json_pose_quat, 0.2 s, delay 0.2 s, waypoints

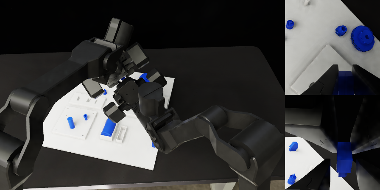R 454 0 157, 93 37 -9, 37 -82 43, 21. L 474 15 169, 63 -12 -77, 32 -86 40, 10. Camera -120 -10 716, 68 -5 -73, -8 -100 -1
{"right": {"position": [0.454, 0.000, 0.157], "rotation": [0.024, 0.678, 0.297, 0.673], "gripper": 0.021}, "left": {"position": [0.474, 0.015, 0.169], "rotation": [0.142, 0.912, 0.226, 0.311], "gripper": 0.010}}

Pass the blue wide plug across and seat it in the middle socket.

{"right": {"position": [0.447, -0.004, 0.156], "rotation": [0.025, 0.675, 0.300, 0.674], "gripper": 0.022}, "left": {"position": [0.474, 0.015, 0.168], "rotation": [0.142, 0.914, 0.224, 0.308], "gripper": 0.007}}
